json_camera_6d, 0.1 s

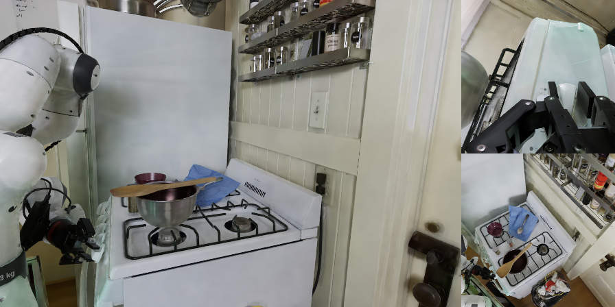R -372 266 685, 85 22 -47, -34 92 -18, 27. Camera 340, 4 -99 -16
{"arm": {"position": [-0.372, 0.266, 0.685], "rotation": [-0.395, -0.315, -0.863, -0.340, 0.923, -0.182], "gripper": 0.027}}

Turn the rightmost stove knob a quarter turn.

{"arm": {"position": [-0.381, 0.261, 0.687], "rotation": [-0.396, -0.308, -0.865, -0.339, 0.924, -0.174], "gripper": 0.065}}
